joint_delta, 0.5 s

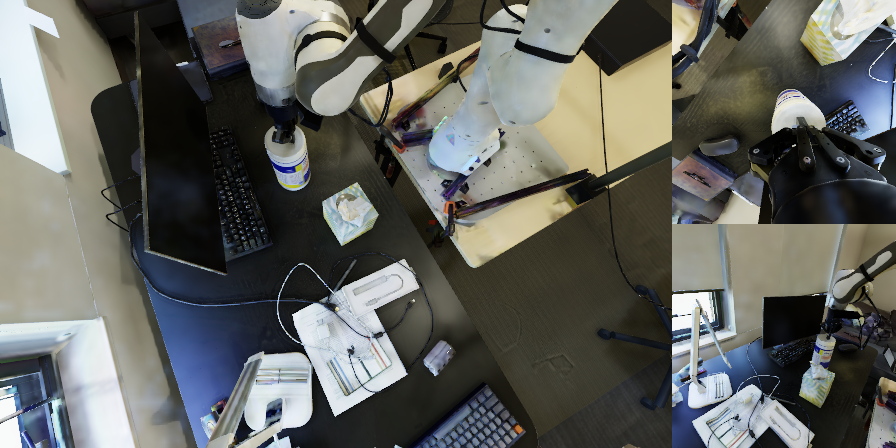R joints -27 -2 5 -139 1 138 23, 447 -183 225, 0 0 -100, 71 71 0, 1. Camera 562 235 873, -16 -24 -96, -87 49 2

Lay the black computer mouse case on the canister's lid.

R467500453546491453582563
